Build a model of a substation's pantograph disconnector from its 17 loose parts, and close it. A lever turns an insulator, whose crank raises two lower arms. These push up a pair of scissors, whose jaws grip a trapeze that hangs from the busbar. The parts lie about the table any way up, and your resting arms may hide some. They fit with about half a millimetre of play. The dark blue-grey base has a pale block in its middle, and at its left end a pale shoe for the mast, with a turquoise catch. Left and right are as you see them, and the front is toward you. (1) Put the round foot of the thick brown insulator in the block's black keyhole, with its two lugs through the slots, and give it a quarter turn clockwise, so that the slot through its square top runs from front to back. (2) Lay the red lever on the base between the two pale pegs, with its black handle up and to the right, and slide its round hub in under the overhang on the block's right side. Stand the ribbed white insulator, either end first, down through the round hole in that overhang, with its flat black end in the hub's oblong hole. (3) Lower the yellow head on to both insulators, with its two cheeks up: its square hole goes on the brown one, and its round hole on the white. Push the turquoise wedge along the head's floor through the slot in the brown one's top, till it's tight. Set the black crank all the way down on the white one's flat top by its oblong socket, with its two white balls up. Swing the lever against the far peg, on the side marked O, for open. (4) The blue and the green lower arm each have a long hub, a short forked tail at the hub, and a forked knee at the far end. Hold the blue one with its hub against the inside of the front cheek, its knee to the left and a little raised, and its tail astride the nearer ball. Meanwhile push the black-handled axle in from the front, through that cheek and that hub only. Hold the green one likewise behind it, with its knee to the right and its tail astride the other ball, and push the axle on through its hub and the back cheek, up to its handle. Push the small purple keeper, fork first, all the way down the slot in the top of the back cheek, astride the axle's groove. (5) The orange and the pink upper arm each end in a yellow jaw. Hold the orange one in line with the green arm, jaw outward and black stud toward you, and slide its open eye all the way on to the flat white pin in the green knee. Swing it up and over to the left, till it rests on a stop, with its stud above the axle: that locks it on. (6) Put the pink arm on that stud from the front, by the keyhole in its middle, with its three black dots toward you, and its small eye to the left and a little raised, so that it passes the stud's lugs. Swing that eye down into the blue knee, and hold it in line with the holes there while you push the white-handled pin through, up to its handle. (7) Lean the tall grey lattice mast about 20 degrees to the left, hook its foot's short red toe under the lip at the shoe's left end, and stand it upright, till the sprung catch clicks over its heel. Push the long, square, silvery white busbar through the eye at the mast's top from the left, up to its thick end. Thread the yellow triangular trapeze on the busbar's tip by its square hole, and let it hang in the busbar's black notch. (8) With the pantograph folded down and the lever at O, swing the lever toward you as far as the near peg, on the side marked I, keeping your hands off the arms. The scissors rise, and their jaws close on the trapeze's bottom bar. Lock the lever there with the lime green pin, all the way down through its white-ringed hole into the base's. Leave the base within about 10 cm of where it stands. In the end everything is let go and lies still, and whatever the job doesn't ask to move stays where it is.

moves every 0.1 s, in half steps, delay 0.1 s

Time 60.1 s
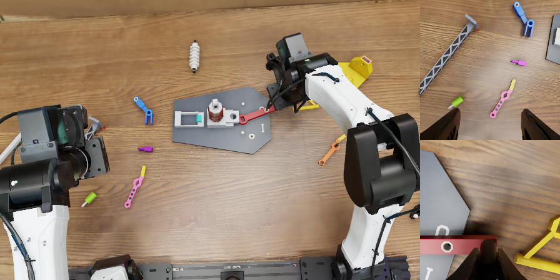C571 R539718353492597522594500535015 L433672303492590543598499520050

R495496504
R495496504
R496496506
R498496505
R500496504
R504498503
R504498503
R504498503
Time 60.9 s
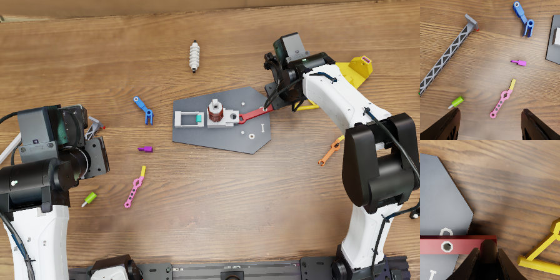C571 R538718354492597523594499535015 L433672303492590543598499520050

R504498503
hold
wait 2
R506502499500504504490
R512502497499506507490
R498502496499504507490
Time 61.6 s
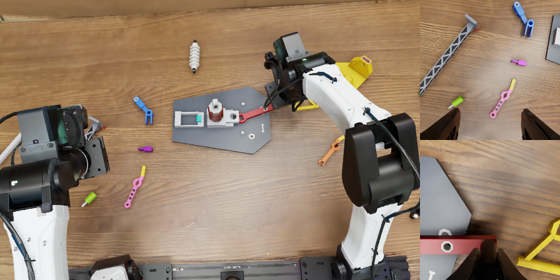C571 R538718354493597523594499534015 L433672303492590543598499520050

R487504495499500507490
R485502496499500507490
R485502496499500507490
R479502497499500507490
R476502496
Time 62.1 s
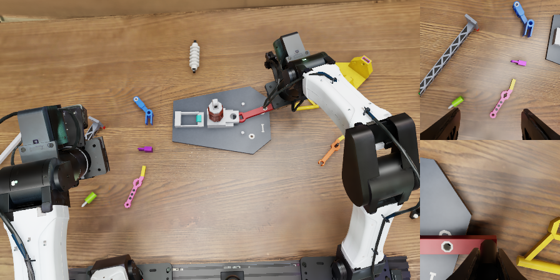C571 R538718354493597523594499533015 L433672303492590543598499520050

R474500497
R473500500
R472498502
R474498502
R482498500
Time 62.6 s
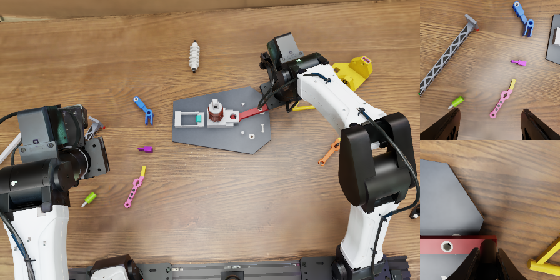C571 R535718354492597523594500533015 L433672303492590543598499520050

R487498500
R487498500
R489498501
R489498501
R489498501
R491498500
R492498502
R492498502
R494498501
R495498503
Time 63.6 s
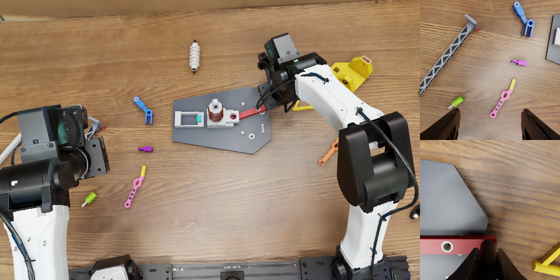C571 R534718354492597523594500533015 L433672303492590543598499520050

R496498502
hold
R496498502
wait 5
R491498509502486499490
R485496514505472497490
R486496527505464497490
R491496531505462497490
R497496526505472497490
R498496523504474498490
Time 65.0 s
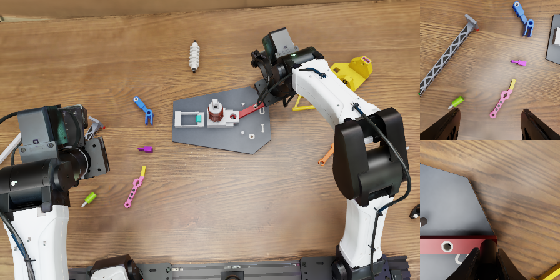C571 R531718357488597522588500547015 L433672303492590543598499520050

R500498522503476496490
R497498521503474496490
R497498521504476498490
R498498519502480499490
R496500515501482497490
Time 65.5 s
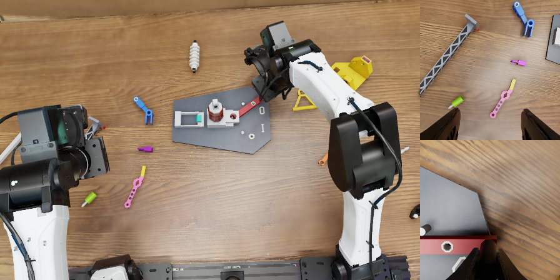C571 R529718360485597521580499560015 L433672303492590543598499520050

R495500513501484497490
R496500511501486497490
R500500509502490499490
R504500507502494499490
R504500505
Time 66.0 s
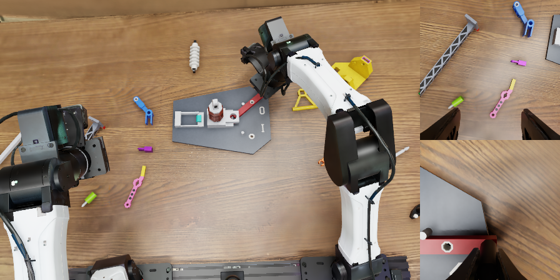C571 R528718362484597519576500565015 L433672303492590543598499520050

R504500505
R504500505
R504500505
R504500505
R504500505
R504500503
hold
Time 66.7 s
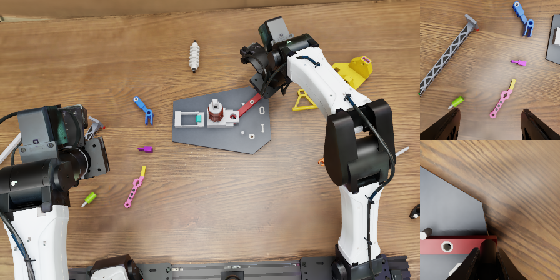C571 R527718362484597519575500566015 L433672303492590543598499520050

hold
hold
R501500502502500499514 L512492514504498500500
R500500500500500500512 L524482531510496502500
R504484500502502499510 L535502545507498501500
R514476487498502496500 L538524550503498501500
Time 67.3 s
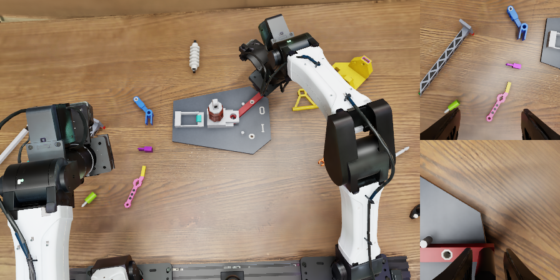C571 R526717364481596522574499567026 L437671305493589546598499517050

R517462489501502497500 L540542550496500502500
R519442489504504498500 L540550550496500502500
R523424489504508498500 L537544558499500503500
R526408489506510499500 L536540560502500504500
R537404475509518500500 L534542561504500503500
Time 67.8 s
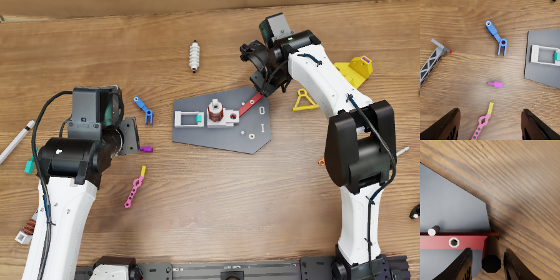C571 R527713362482597519575501567026 L448678319495587550599500512050

R551412455506524499500 L534544559504500503500
R564426431498528496500 L534546559502500504500
R556458441495524494500 L521534539
R557468443497524495500 L520530541502498504500
R561470439499526494500 L525522555507498501500
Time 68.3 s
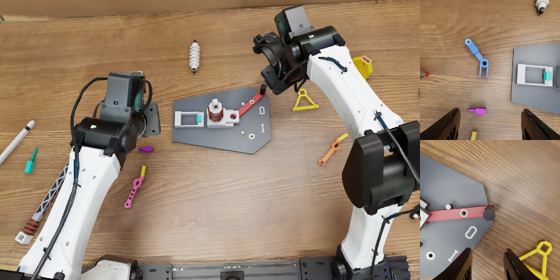C571 R532700355482596523581501558026 L455685331495584553600500509050

R570458434504530494500 L533528568507500501500
R559458453506524495500 L524522548
R560462450506524495500 L525514555507500501500
R565472441504526494500 L531502572513500500500
R573472431504530494500 L539510583514502502500
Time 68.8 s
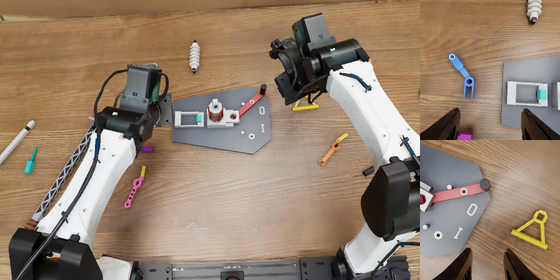C571 R539693347482595527587502549026 L461692340496583556600500507050

R561472448504524494500 L527508560510500502500
R562474445504526494500 L526510558510500502500
R567482436501526493500 L530508570512500501500
R574482424501530493500 L538518582513502500500
R562484441500524491500 L527514560509502500500
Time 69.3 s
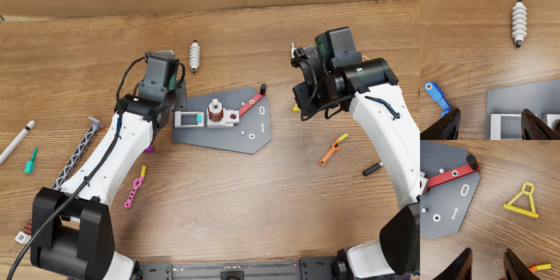C571 R547688338484593532592502538026 L468697352498579561600500504050

R561484439500526491500 L525516559507502501500
R567490432499526494500 L531512572512502501500
R577488420499530494500 L537520584514504502500
R561488439501524493500 L526518558508504503500
R557490439501526493500 L522522558508504503500
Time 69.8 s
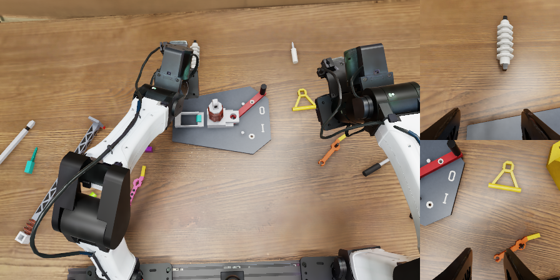C571 R557681328488591539597502525026 L474705364500576565600499501050

R563496429499530494500 L525520570512504501500
R574492419497534495500 L531528581513504503500
R571486423499534494500 L517534567508504503500
R562490432499532494500 L505528555506502504500
R554500438497528495500 L495516549
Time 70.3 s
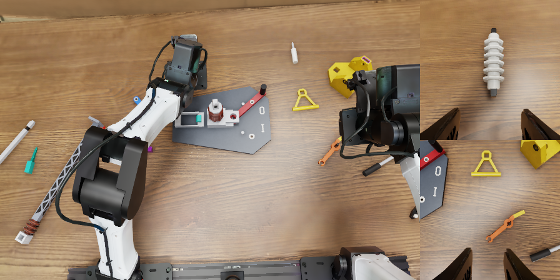C571 R567675318493590543600503509026 L478712375501573568600499499050

R549506445497526495500 L493508546505500502500
R542508450495522494500 L492506542
R533512457495518494500 L490504534
R527510464495516494500 L491500527
R526508467495516494500 L495496522
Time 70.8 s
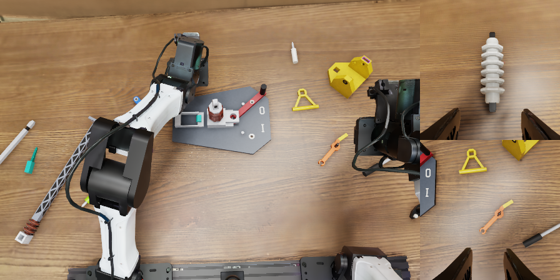C571 R571673314496589546600504501026 L479714378501573569600500499050

R527504469495516494500 L499496521
R528500471496516493500 L499496521
R529494472498516492500 L500496518
R527490473499516494500 L502498517
R524490477499514494500 L500498518
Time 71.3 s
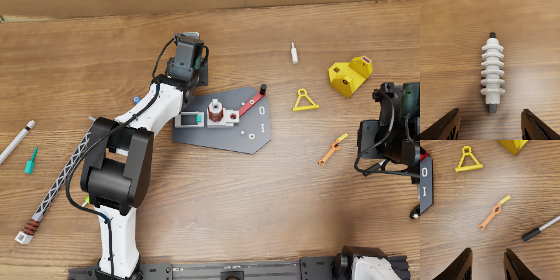C571 R572673312498590544600505496026 L479714379501572569600500499050

R522492480501512493500 L497498517
R520496481500510491500 L497498517
R520496481498510492500 L497498517
R520498481498510492500 L498498514
R518498482498508492500 L498498510
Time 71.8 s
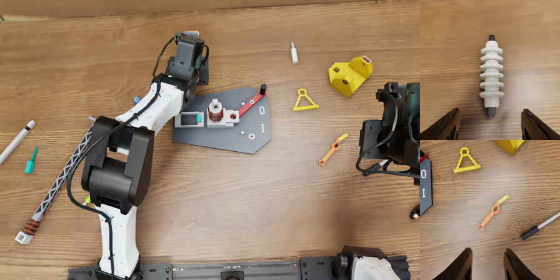C571 R573672311499590544600504494026 L479714380501572570600500499050

R515498486501508493500 L498498505
R511502490500506496500 L497498504
R507506492
R504510494
R500510496
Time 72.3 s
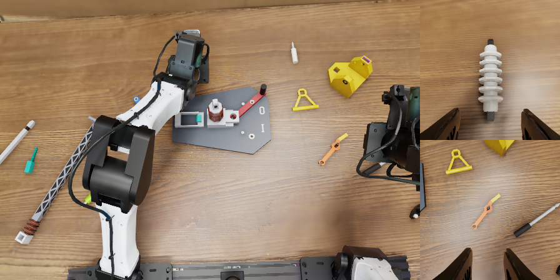C571 R575670310503589546600501490026 L479714381501571570600500499050

R498508496
R498508496
R499506498
R497504499
hold
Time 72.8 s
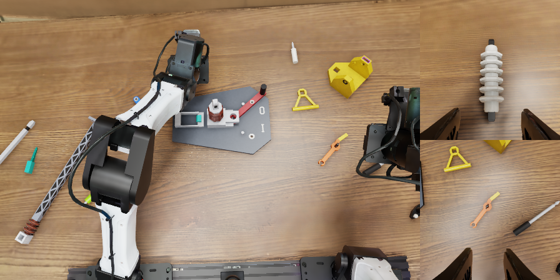C571 R575671310503589545599501490026 L479714381501571570600500499050

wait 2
L499516516
L498532532500498500500
L498544541
L498544537
L500534531
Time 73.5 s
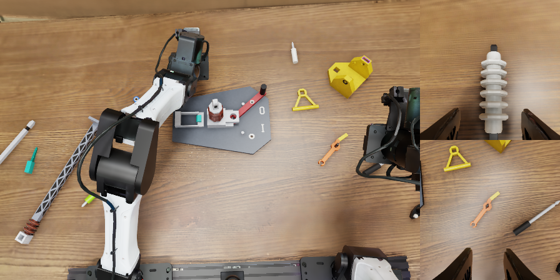C571 R575671310503589545599501490026 L479719386500571570600500500050

L502514521
L503510516
L505510515
L505514515
L503514512
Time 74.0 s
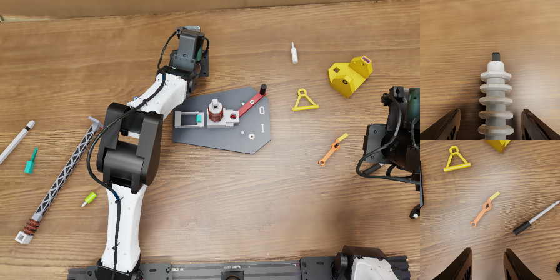C571 R575671310503589545599501490026 L478723391499571570600500501050

L503514510
L503512510
L503514510
L504514509
L503510505
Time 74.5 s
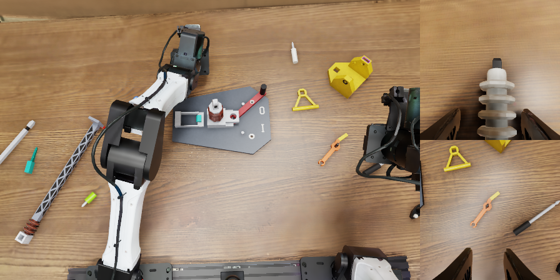C571 R575671310503589545599501490026 L478726394499571571600501501050

L504506500
L504504498
L504502498
L505502497
L505502497
L505504497
L504502498
L504502498
L504502498
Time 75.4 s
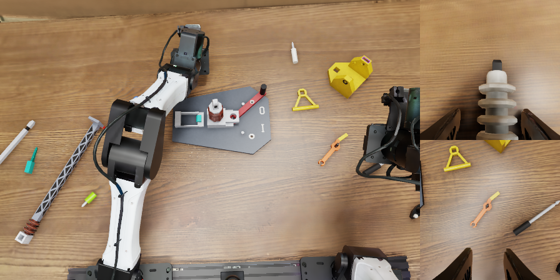C571 R575671310503589545599501490026 L478726394500571570600500500050

hold
hold
hold
L499502498500500500460
L499502498500500500460
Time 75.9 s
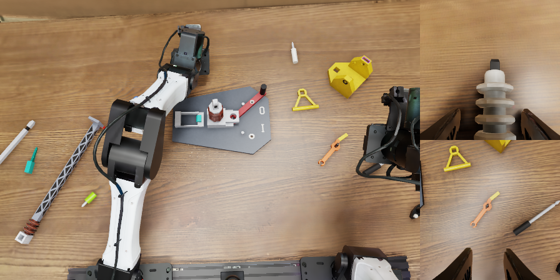C571 R575671310503589545599501490026 L479727394500571570600500500040

L499502498500500500471
L499502498500500500473
L499502498500500500473
L499502498500500500473
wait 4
L501464502503502501490
L501426506506504504490
L511408504505514511490
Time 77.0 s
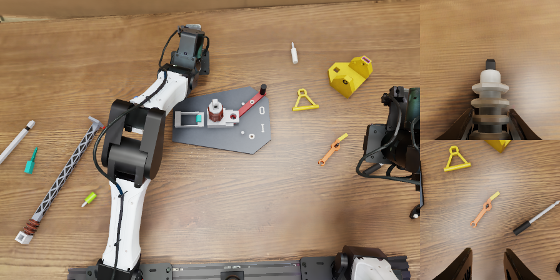C571 R575671310503589545599501490026 L479727394500571570600500499028

L520390504504522518490
L527380505508530525490
L528370506510532529490
L530372498508536530490
L535380494509536531490
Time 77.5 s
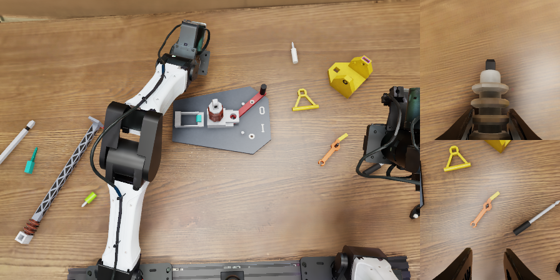C571 R575671310503589545599501490026 L479720390499578562597516482028

L532388489507536532490
L529394486506536535490
L528396484506534535490
L526396485508534534490
L527396482508534534490
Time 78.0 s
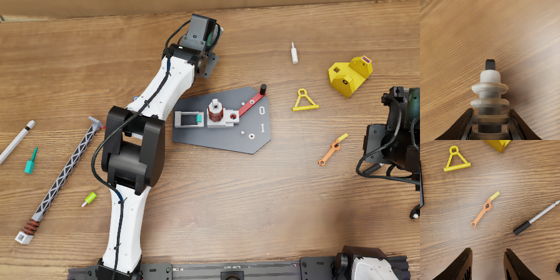C571 R575671310503589545599501490026 L483715385497583556586530460028

L526398481508534534490
L526400481508534534490
L525402479508534534490
L525404479508534534490
L524404477507534532490
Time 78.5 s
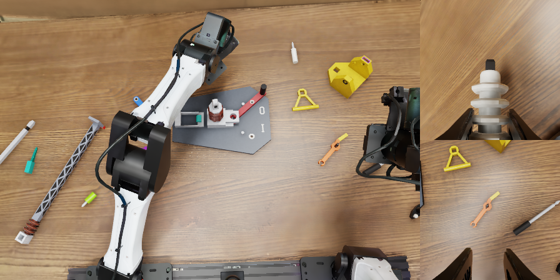C571 R575671310503589545599501490026 L487711378491586550566543439028

L524406477507534532490
L524408477505534533490
L524410477505534533490
L524412477507534532490
L523420475505534533490
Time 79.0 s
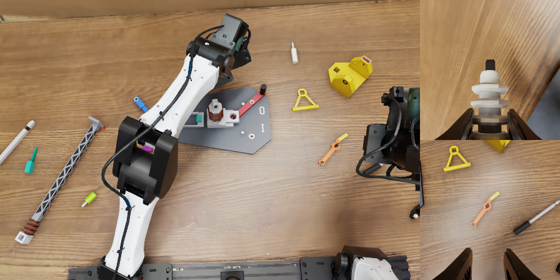C571 R575671310503589545599501490026 L492707371484587546540549422028

L522422472505534533490
L523422473505534533490
L522424472503534534490
L523426473505534533490
L523430475504534531490
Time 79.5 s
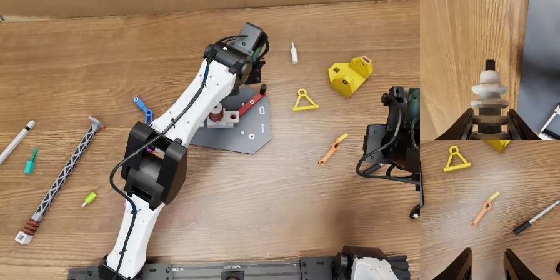C571 R575671310503589545599501490026 L496705363475587543510547412028

L520436472502534535490
L520438472501534533490
L521444474501534533490
L520452472500534536490
L520456472500534536490
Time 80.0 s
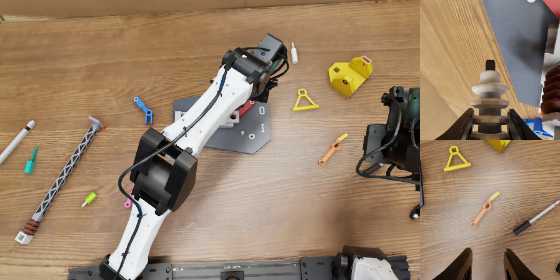C571 R575671310503589545599501490026 L500702355466584543477537410028

L520460472500536536490
L515470472496536538490
L510478466493536539490
L505484464490536543490
L504492462490536543490
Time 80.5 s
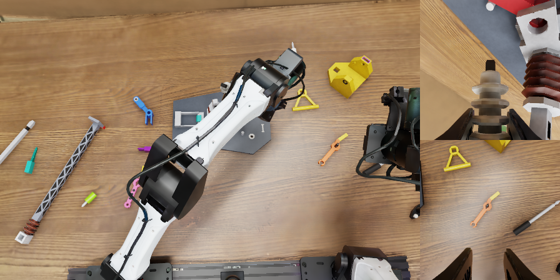C571 R575671310503589545599501490026 L504700350461579547453526416028

L504494467490536543490
L505496469490536543490
L503498474493534539490
L502506477493528535490
L498502483495520527490
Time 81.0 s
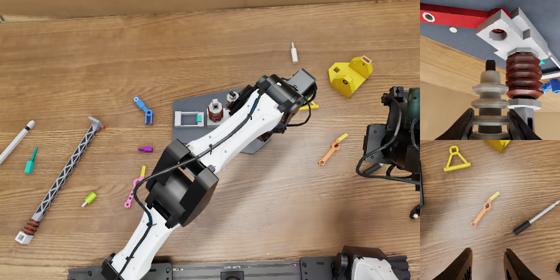C571 R575671310503589545599501490026 L506704344454574549430503429028

L500500496502514517490
L498506501503508512490
L498506501504506509490
L499506503504504507490
L496508502504502507490
